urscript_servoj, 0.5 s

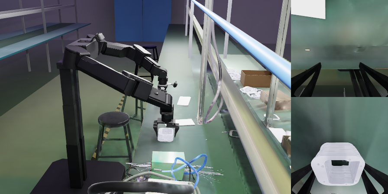R joints -74 27 106 -50 -48 55 38, 521 -242 23, 0 -2 -100, 100 0 0, 98. L joints 69 -41 -91 86 91 45 -68, 473 250 85, -2 0 -100, -1 -100 0, 99. Camera 560 -1766 809, -10 93 -34, 99 10 0
servoj([-1.2935, 0.4768, 1.8575, -0.8682, -0.8312, 0.9591, 0.6701]) # right
rq_move(4) # right
servoj([1.1956, -0.7120, -1.5830, 1.5043, 1.5813, 0.7855, -1.1943]) # left
rq_move(2) # left

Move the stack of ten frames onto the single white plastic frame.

servoj([-1.3529, 0.5147, 1.8502, -0.9355, -0.9059, 0.9805, 0.7369]) # right
rq_move(0) # right
rq_move(0) # left
